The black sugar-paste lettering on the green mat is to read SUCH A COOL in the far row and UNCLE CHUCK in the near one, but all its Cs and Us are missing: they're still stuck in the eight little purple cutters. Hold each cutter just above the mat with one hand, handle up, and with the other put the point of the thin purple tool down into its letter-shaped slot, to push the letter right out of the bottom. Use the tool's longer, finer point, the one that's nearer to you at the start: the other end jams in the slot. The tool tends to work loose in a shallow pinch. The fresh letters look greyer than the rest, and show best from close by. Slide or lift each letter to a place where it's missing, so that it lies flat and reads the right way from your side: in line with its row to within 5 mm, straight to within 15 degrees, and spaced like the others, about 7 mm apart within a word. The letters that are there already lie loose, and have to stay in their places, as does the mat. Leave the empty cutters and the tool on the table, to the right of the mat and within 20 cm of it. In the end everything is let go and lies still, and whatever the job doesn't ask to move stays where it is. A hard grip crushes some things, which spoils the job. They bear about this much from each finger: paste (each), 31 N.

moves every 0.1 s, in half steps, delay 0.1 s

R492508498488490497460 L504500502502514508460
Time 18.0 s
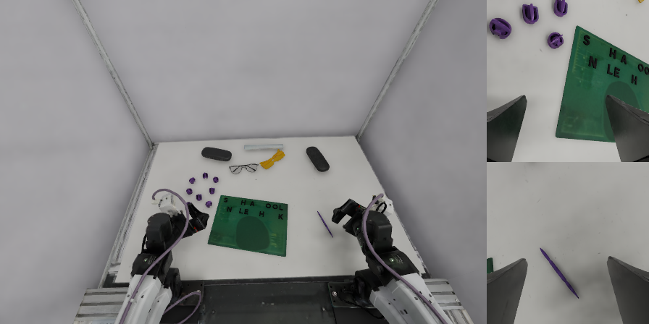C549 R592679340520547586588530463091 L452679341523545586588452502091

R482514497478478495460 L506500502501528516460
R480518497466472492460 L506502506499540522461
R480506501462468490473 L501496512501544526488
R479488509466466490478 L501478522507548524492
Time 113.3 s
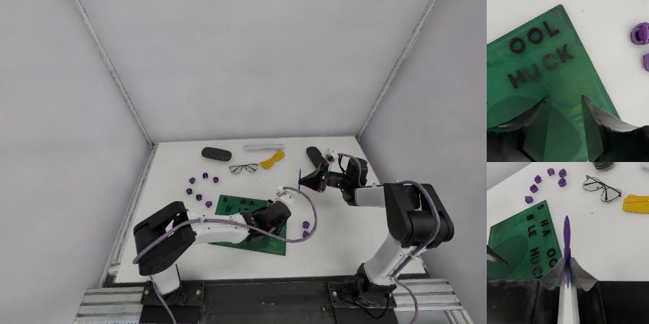C549 R553671375408513538540531586006 L526688342544567560579504438037

L449486515500518492500
L453480518503518490500
L453482514503522488500
L433490514501524490500
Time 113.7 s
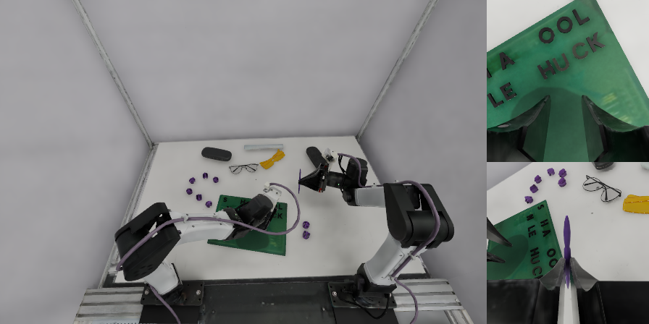C549 R553671375408513538540531586006 L515688345545568558576504436037

L449488513503518490500
L455484512505520490500
L457486510505524490500
L437492513502526492500
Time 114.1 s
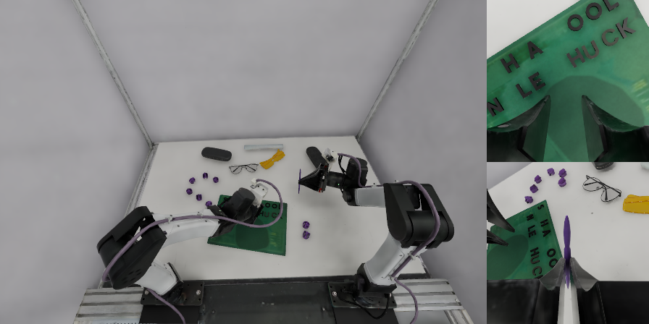C549 R553671375408513538540531586006 L504688349547568556574503433037

L451488511502520492500
L454488508504522492500
L454494502502526492500
L434500504500526494500
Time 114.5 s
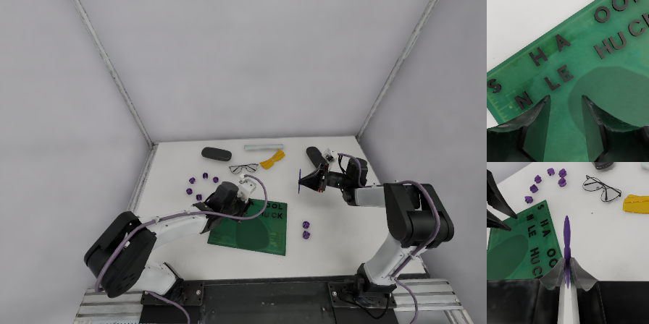C549 R553671375408513538540531586006 L494687354550567555572503431037

L446500503500520494500
L452500497500524494500
L452502493500526494500
L436504499500526494500
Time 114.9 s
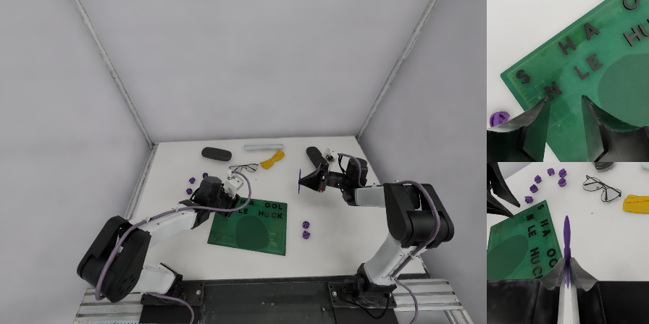C549 R553671375408513538540531586006 L483687359551567554571503429037

L450502495500520494500
L458500496500522494500
L460496500502522492500
L445492511502520492500
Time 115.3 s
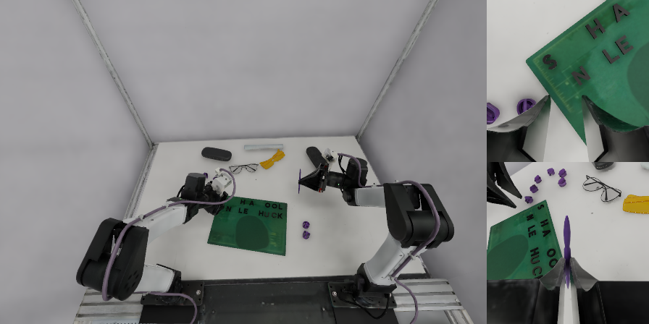C549 R553671375408513538540531586006 L472688362552568552569503428037

L449490515504514492500
L461488524506516492500
L470486528511516491500
L470484534511512491500
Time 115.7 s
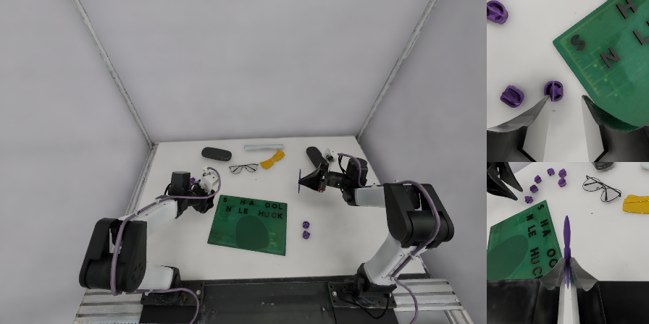C549 R553671375408513538540531586006 L461689365551568552570503428037

L483484525511510491500
L503494514509514490500
L518504505509516490500
L518512503507514490500
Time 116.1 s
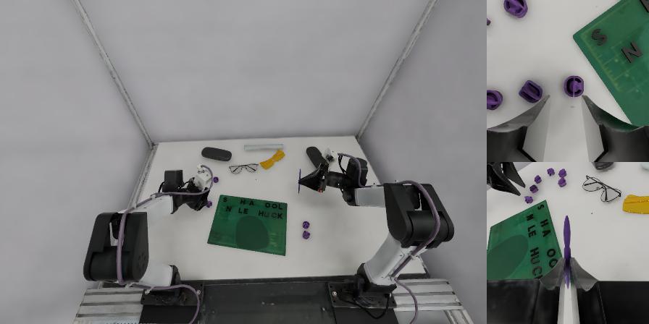C549 R553671375408513538540531586006 L455690368550568553570503429037

L518508503509512490500
L518508499507512488500
L518510493505512488500
L519516487503512490500
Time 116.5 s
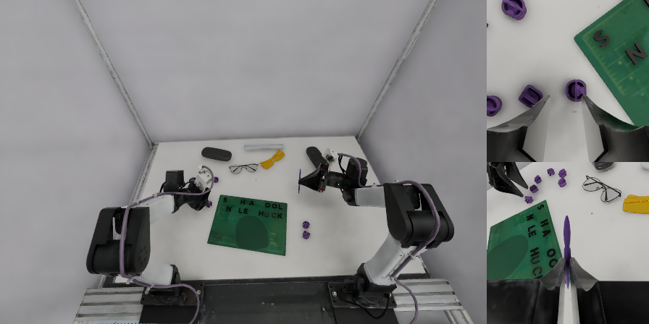C549 R553671375408513538540531586006 L455692369551568553569504428037

L517520483501510490500
L515520483501510490500
L515516485503510490500
L515510487503510490500
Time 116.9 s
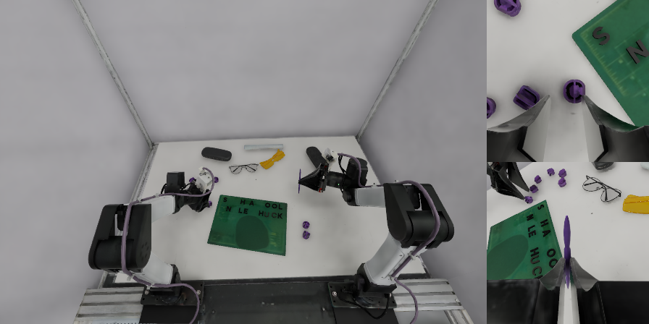C549 R553671375408513538540531586006 L456695369552568552569503428037

L515504487503510490500
L515500489505510490500
L515500489503510490500
L515500489503510490500
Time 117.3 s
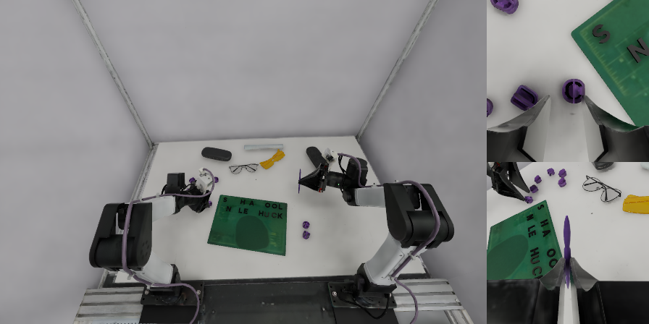C549 R553671375408513538540531586006 L456696368552568552569503428037

L515500489503508490500
L512498493502506492500
L510498495502504494500
L506496500
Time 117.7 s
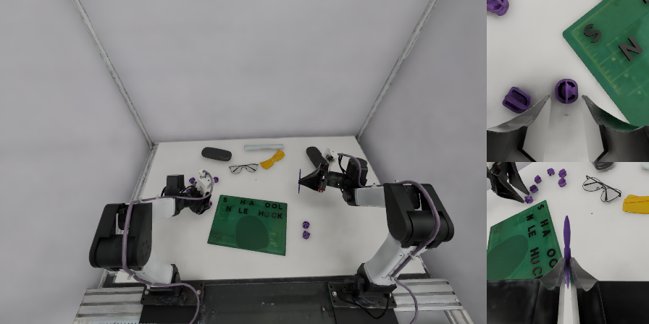C549 R553671375408513538540531586006 L457696367556566551567501425037

L502496502
hold
hold
hold
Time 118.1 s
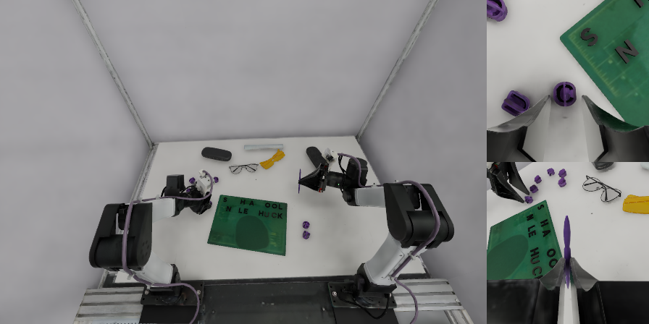C549 R553671375408513538540531586006 L458696367557564551566501425037

L498500500498500502463
L498500500498500502463
L498500500498498502475
hold
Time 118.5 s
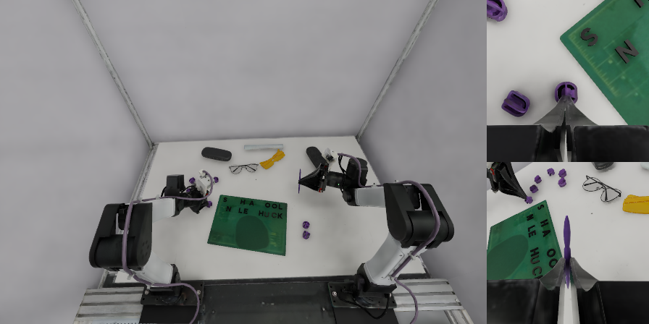C549 R553671375408513538540531586006 L458696367557564551566501425001

hold
hold
L498484492494500502500
L499468484490500501500
L492444500494490502500
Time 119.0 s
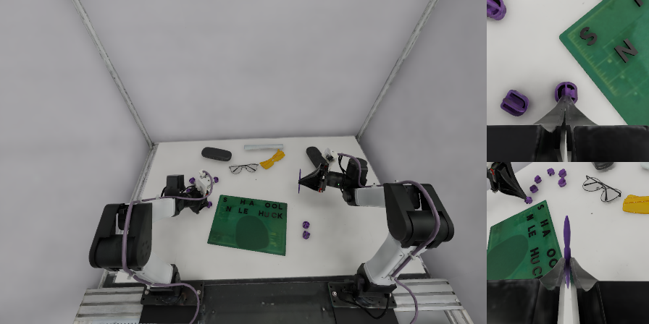C549 R553671375408513538540531586006 L458696366557565549566499425001

L485420525504482502500
L484424537510480503500
L514442535508470502500
L545462524504460500500
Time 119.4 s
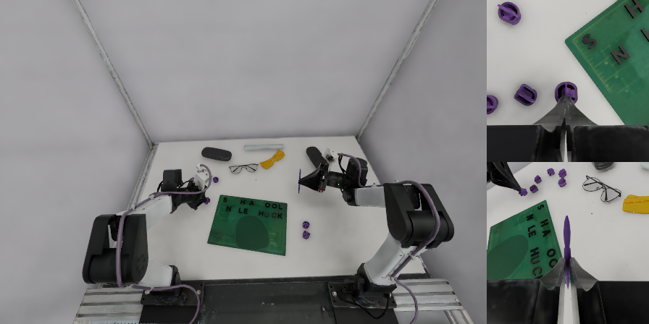C549 R553671375408513538540531586006 L456687367554566553570500428001

L573476516502458500500
L587480515506456498500
L579486516506454496500
R480498507502500500495 L575494514506452496500
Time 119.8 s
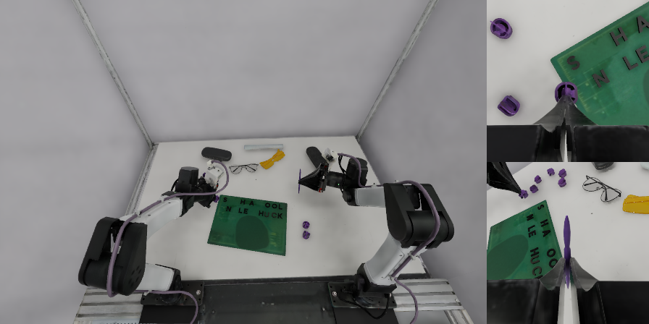C549 R553671375408513538540531586006 L469685367546567558578501437001

R457496516506500500495 L575496514506452496500
R441494523510500503495 L575500514506452496500
R425496524510496503495 L575498518506452496500
R421498526510494503495 L579484526510452495500
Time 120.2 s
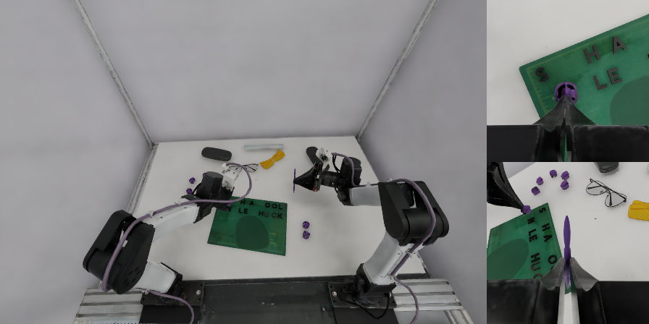C549 R547671376408512536538530588006 L482688363536570561586501449001

R415496525510494503495 L584472535514454493500
R435494521510496503495 L562470533514462493500
R435496517508496502495 L563476527512464495500
R433496518508496502495 L565482523510466495500
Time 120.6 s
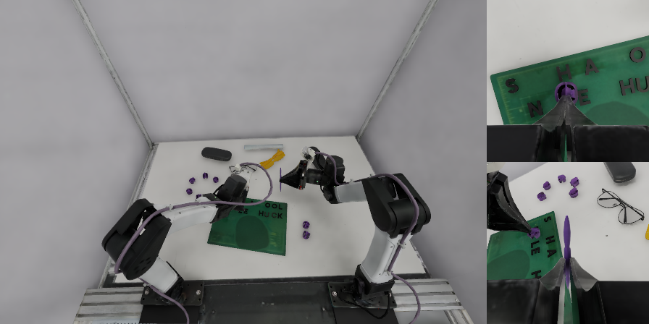C549 R534672378405510530532527591006 L494687364528569567592501461001

R421496522510492505495 L585482519510468497500
R431500516508494502495 L573484514508474496500
R439502511508494502495 L565484515508476494500
R451500509508498502495 L555484519510478495500
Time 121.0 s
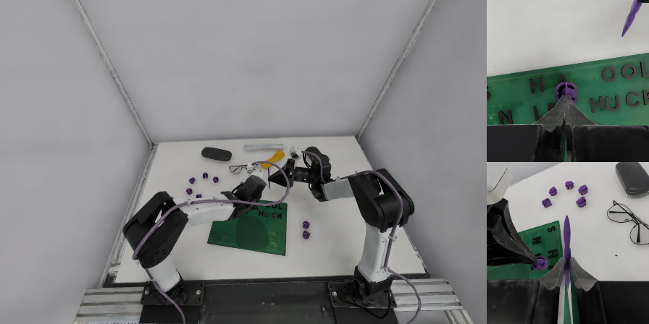C549 R522672380404509525526525593006 L506687365522568570595501469001

R455496512510498505495 L559486521510480495500
R462496508510498505495 L555488515510486495500
R474506497506498502495 L533500512508488496500
R486510491 L515506511508488496500
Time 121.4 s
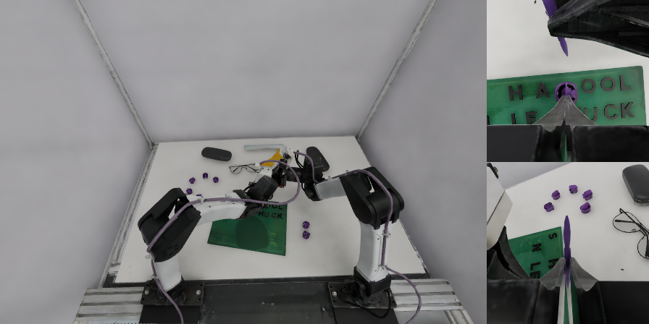C549 R516673381403507523524523594006 L514687366520567572596500474001

R495512490 L507510512508490498500
R497516488 L507508512508492498500
R499524484 L507508510508492498500
R499530480 L507508510510492497500
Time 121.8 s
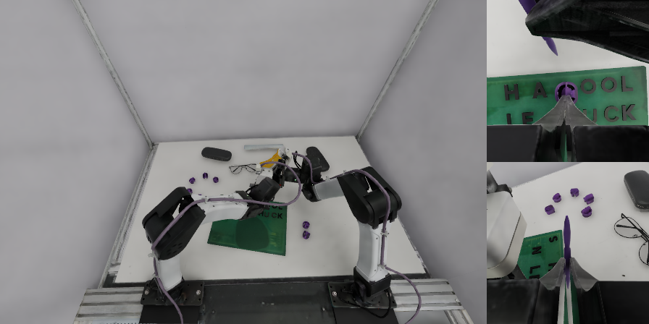C549 R514672380403505522523520595006 L514689365518567572597500475001

R501534478494502498495 L506512508508492498500
R501534478494502498495 L504516506508494498500
R501530480494502498495 L502518504508494500500
R503526482 L502514504508494500500
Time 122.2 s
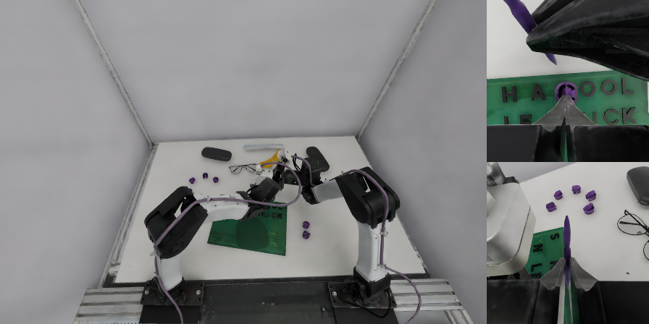C549 R514674379403506522523521595006 L514691366518567572597500476001

R503522486 L502510504508494500500
R503520488 L502506504506494500500
R503518488 L502504504506494498500
R503518488 L500504502506494500500
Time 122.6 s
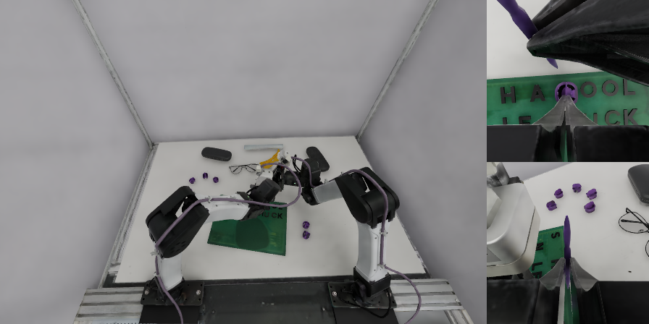C549 R514675378403506522523521595006 L514691366518567572597500476001

R503516490 L500504502506496500500
R502510494 L500504500
hold
hold
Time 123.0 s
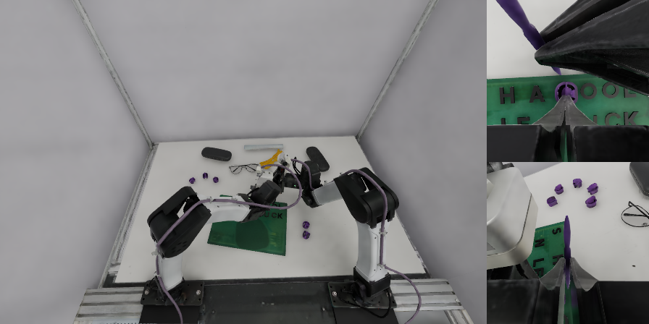C549 R514677377403507523524522594006 L515692366516565574597501477001

hold
hold
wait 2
R499504490502500502495 L500506498
R497508482504500504495 L500510498
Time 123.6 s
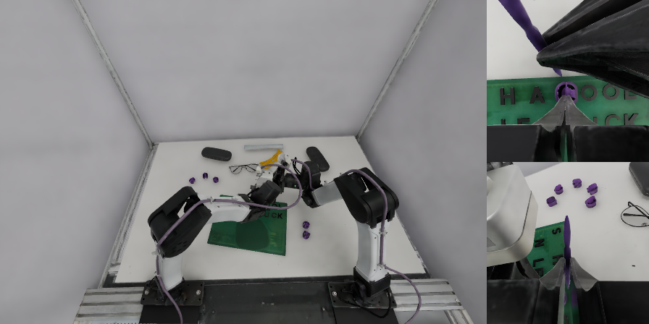C549 R514677377403507523524522594006 L515692366516564575598501478001

R495508482 L500510500
R495506486504500504495 L502512500
R495500490506500504495 L502510500
R497498488508502504495 L502510500
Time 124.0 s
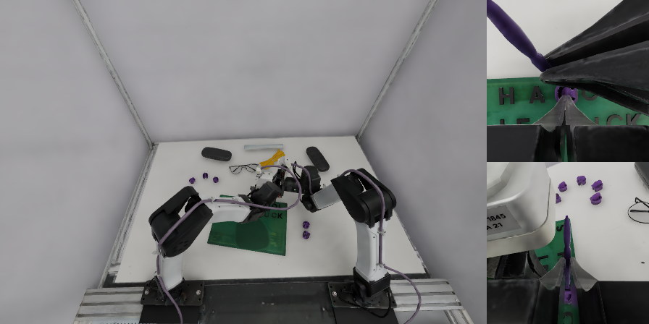C549 R514679374403506523523522595006 L514693366516565575598501478001

R497500490506502504495 L502508500
R498506494 L502506500
R500508500502500502495 L504502500
R502508502
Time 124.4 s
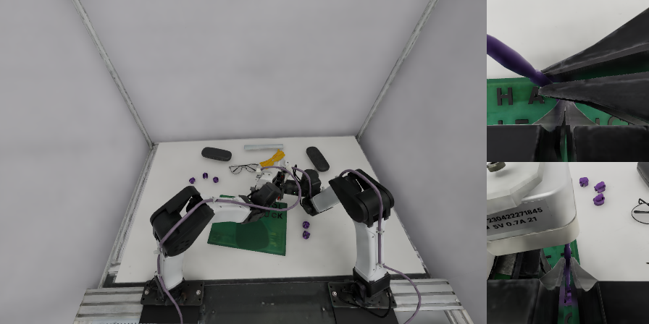C549 R513680372403504523523521595006 L514694366516565575598501478001

R502504502
hold
hold
hold
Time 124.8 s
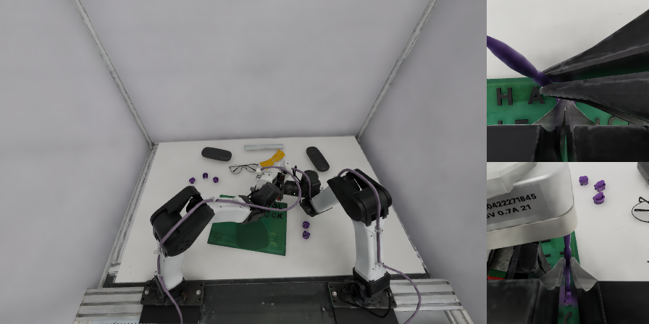C549 R513681372403504523523521595006 L514694366516565575598501478001

hold
hold
hold
R500500502 L504498500
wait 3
R498496502 L502496502
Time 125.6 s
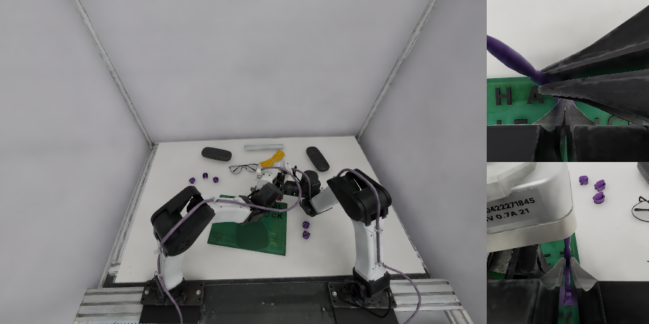C549 R513681372403504523523521595006 L515695366516565574598501478001

R498496502 L502496502
R498496502 L502496502
R498496502 L502498502
R500498502 L502496502
R500496502 L502498502
R500496502 L502496502
L502496502
hold
L502496502
hold
L502496502
L502498502
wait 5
R500506500498500498495
R500512500
R500512500496500498495
R500518498
R500524498494500498495
R500524498492500498495
R502530498494502498495
R502530498
R502526498
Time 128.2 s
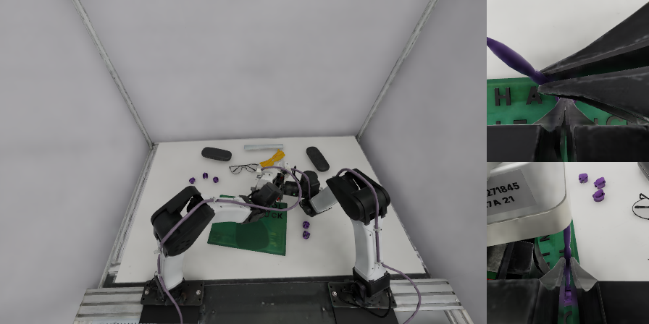C549 R513683372403504523523522595006 L515695366516565574597501478001

R502526498
R502524500
R502522500
R502524498496500498495
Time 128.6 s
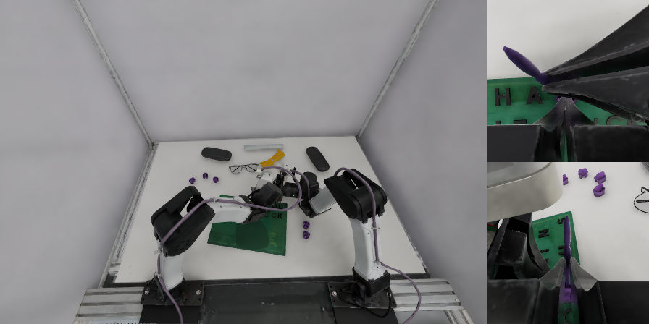C549 R513685372403505523523523594006 L515695366516565574597501478001

R502526496494500496495
R502526494494500496495
R504532492492500496495
R505538490488500493495
R507540490488500493495
R507544488486500493495
R507548488484500491495
R507550486484500491495
R509556486482500491495 L502492502502500498500
R509560484481500489495 L502488506502500496500
R509562484481502489495 L502486506
R511568483477502489495 L502486506
R511572481475502487495 L504486504
R511574479475500487495 L504486504
R511576477475500487495 L504486504
R511578477473500487495 L504486504
R513580477473500487495 L504486504
R513582477471500484495 L504486502
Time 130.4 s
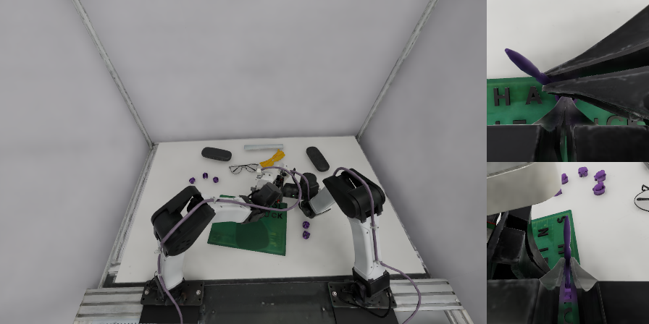C549 R513686372403505523523523594006 L515695366517565574597501477001

R513584475471500484495 L504486502
R513584475471502484495 L504486502
R513584475471502484495 L504488502
R515586475471500484495 L504488502
R515588473469500484495 L504490502
R515590473469500484495 L504490502
R515592473467502484495 L504490502
R515594473467502482495 L504490502
R518600471465502482495 L504492502
R518606469463502480495 L504496504
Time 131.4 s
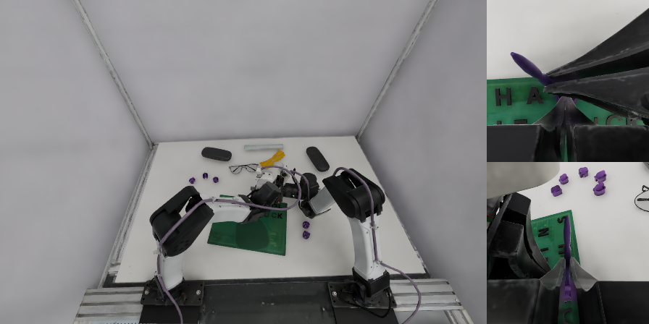C549 R513686372403505523523523595006 L515694366517565574597501477001

R518608467461502480495 L502498504
R520614465459502478495 L502498504
R520620463457502478495 L502498504
R522622463455502478495 L502498504
R522628461453502475495 L502498504
R500500500500500500495 L500500500500500500500
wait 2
R502508498
R502492498
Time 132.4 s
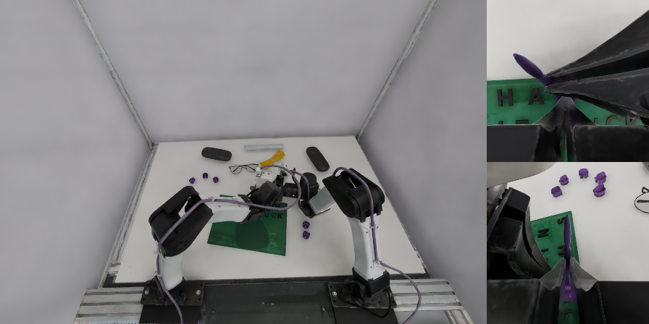C549 R513686372403504522523523595006 L515693367517565574597500478001

R502474500
R502458504 L500504498
R504446508 L500504498
R501442510 L498512496
R500452508 L494520492494502506500
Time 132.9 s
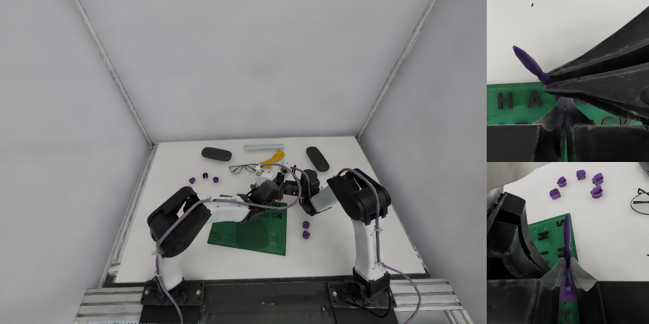C549 R514683373403506524525525594006 L516691368518562576597498478001

R503450520 L492508492492502506500
R506444534 L492494494492502508500
R506448532506498502495 L492494494492502508500
R505452524508500502495 L493500490492502508500
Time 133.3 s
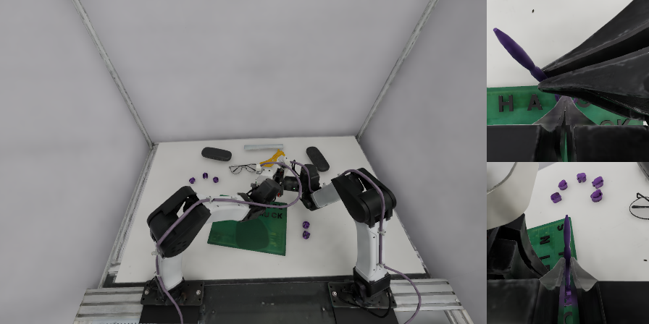C549 R514679375403508522523527593006 L516689369518561577598498478001

R503464512508500502495 L489510481492504508500
R501470510510502503495 L489518477490504507500
R501470510510502503495 L489518477490504507500
R503470510510502503495 L489518477490504507500
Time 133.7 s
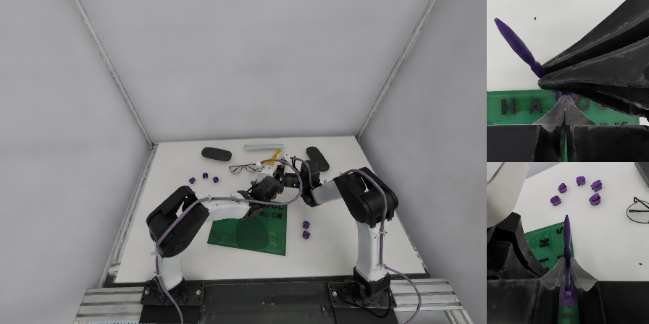C549 R514678376403508521523528593006 L516687370518561577598498479001

R502472508510502503495 L489516479492504508500
R504476508510502503495 L491514485494502506500
R504490504 L493512490496500506500
R504502504 L492512492
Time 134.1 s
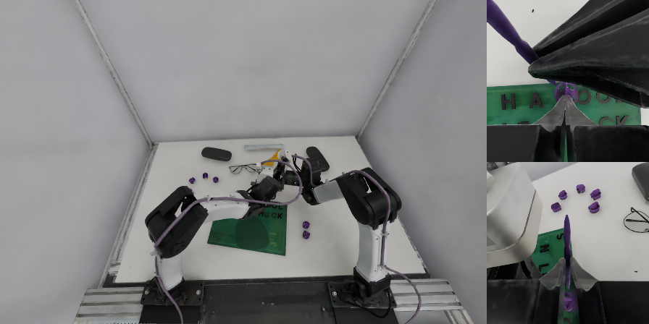C549 R514673377403506522522525594006 L516688368519564575597499477001

R502506502 L494508496
R500506500 L496506500
R500506500 L496504502
R500508498 L496504502
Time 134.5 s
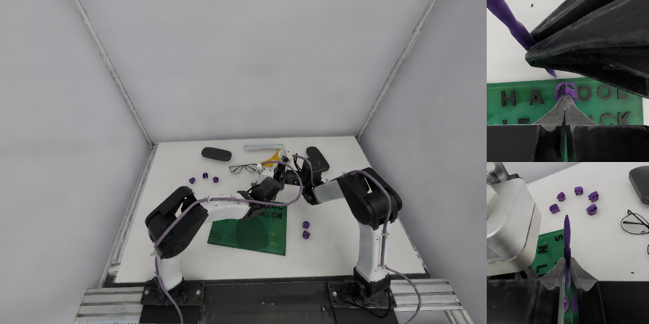C549 R514673378403505522523523594006 L516689367518565574597500476001

R500508498 L496504502
R500508498 L496504502
R500510498 L496504502
R500510498 L496504502
R500510498 L496504502
R500510498 L496504502
R500510498 L496504502
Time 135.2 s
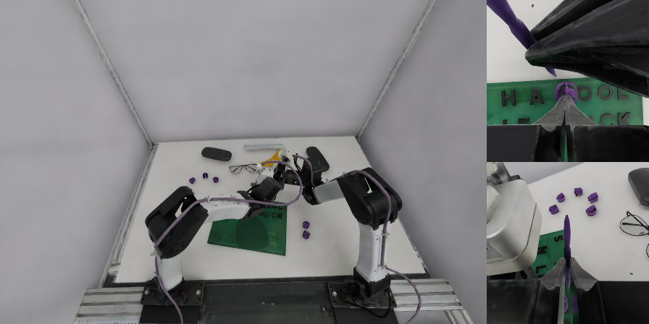C549 R514673378403505523523523595006 L515689367518565574597500477001

R500510498 L498504500
R500508498 L498506500
R500508498 L498504500
R500508498 L498504500
R500506498 L498504500
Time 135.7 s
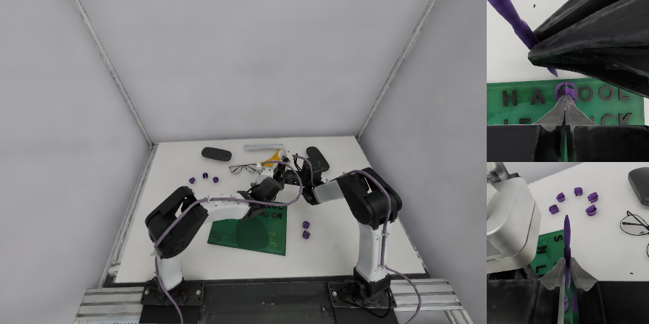C549 R514673378403505523523523595006 L515689367517565574597500477001

R503500512496498500495
R505492526
R535490522494500498495 L500486500
R561486511494502498495 L498472502500498500500
